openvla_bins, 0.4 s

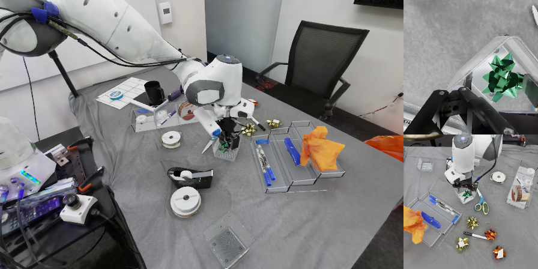R 96 43 785, 6 74 67, -40 -60 70, 66. Camera 617, -6 -74 -67

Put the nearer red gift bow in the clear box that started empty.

130 86 105 132 133 124 198
